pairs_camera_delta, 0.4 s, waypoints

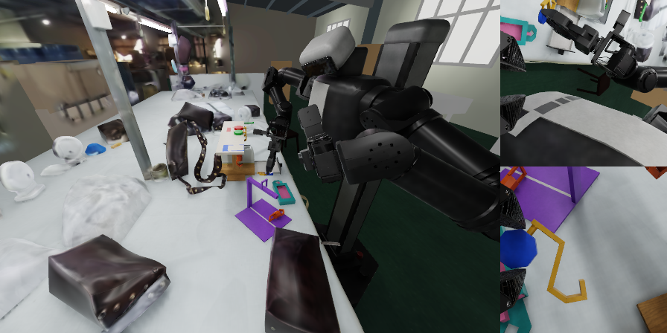R 99 31 1001, -21 97 14, 28 -8 96, 43. L 205 -49 648, 16 -16 97, 93 -30 -20, 24. Camera 662, -1 -86 -52

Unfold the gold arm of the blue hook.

R: position x=+4 y=-25 z=-108 rotation rx=-14.2 ry=-17.6 rz=+0.9 grip=-43 | L: position x=+0 y=+0 z=+0 rotation rx=+0.0 ry=+0.0 rz=-0.1
